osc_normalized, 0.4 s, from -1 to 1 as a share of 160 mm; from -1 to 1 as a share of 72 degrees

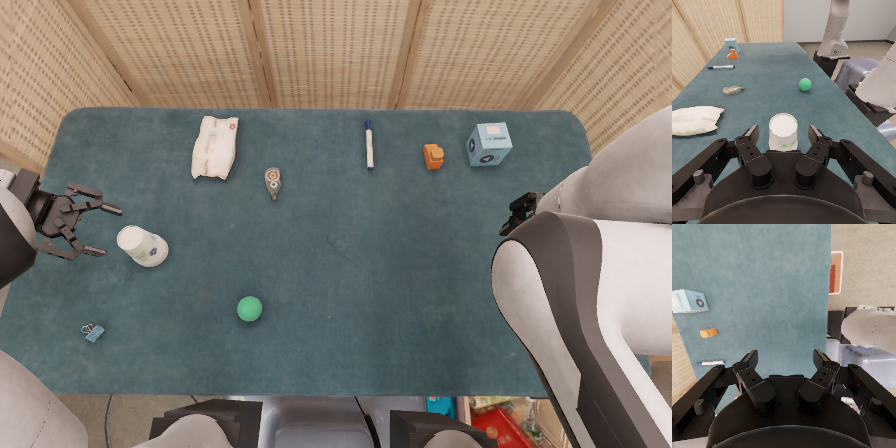R 329 -255 307, 0 0 -100, -100 0 0, 85. L 398 451 124, -9 -82 -57, -99 10 0, 76. Camera 171 -1 835, 36 0 -93, 6 -100 2

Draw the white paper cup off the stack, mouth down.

[0.000, 0.000, 0.000, 0.000, 0.000, 0.000, -1.00, -0.026, -0.256, -0.182, 0.000, 0.000, 0.000, -0.79]
